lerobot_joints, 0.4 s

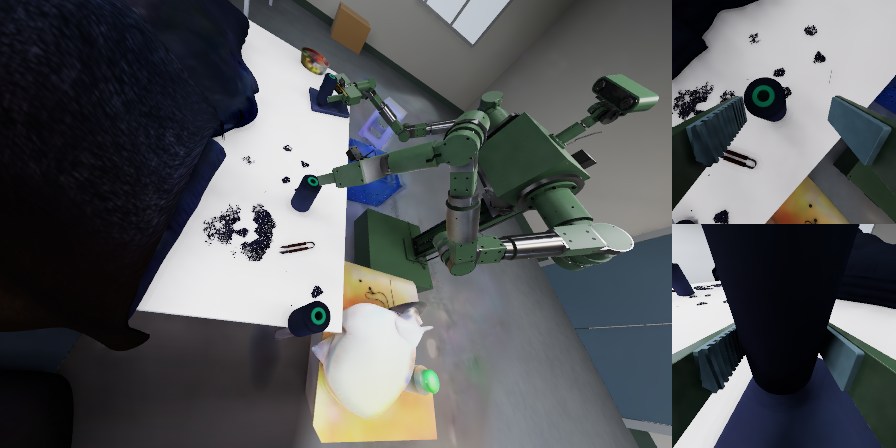R joints 134 -76 -80 -59 69 63 -65, 824 -322 73, 74 63 -25, 65 -76 -1, 59. L joints -147 -85 109 -78 -37 99 19, 797 270 162, 37 -39 -84, -73 -68 -1, 76. Torso joints 543. Base. Camera 939 653 495, -35 -55 -76, -90 -4 44
{"right_j1.pos": 133.7, "right_j2.pos": -75.7, "right_j3.pos": -80.0, "right_j4.pos": -59.1, "right_j5.pos": 68.7, "right_j6.pos": 63.1, "right_j7.pos": -64.8, "right_grip.pos": 69, "left_j1.pos": -147.1, "left_j2.pos": -84.7, "left_j3.pos": 109.2, "left_j4.pos": -77.5, "left_j5.pos": -37.3, "left_j6.pos": 99.3, "left_j7.pos": 18.7, "left_grip.pos": 88, "t1.pos": 543.0, "forward.pos": 0.0, "left.pos": 0.0, "turn_left.pos": 0.0}

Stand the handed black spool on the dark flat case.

{"right_j1.pos": 133.1, "right_j2.pos": -75.6, "right_j3.pos": -79.6, "right_j4.pos": -57.6, "right_j5.pos": 69.8, "right_j6.pos": 62.4, "right_j7.pos": -67.1, "right_grip.pos": 21, "left_j1.pos": -146.7, "left_j2.pos": -83.0, "left_j3.pos": 108.2, "left_j4.pos": -77.4, "left_j5.pos": -37.8, "left_j6.pos": 99.3, "left_j7.pos": 19.6, "left_grip.pos": 88, "t1.pos": 543.0, "forward.pos": -0.3, "left.pos": -0.1, "turn_left.pos": 0.0}
